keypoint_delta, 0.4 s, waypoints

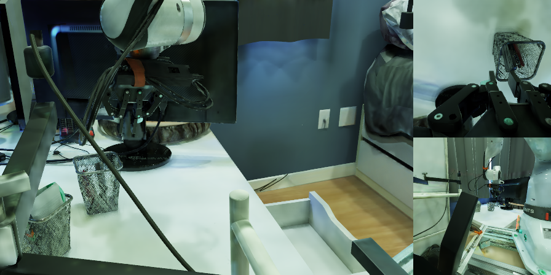R -168 325 902, -20 97 16, -91 -13 -38, 25. Camera 514, 0 36 93, 100 0 0

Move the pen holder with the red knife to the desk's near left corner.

R474585513510500498501500496
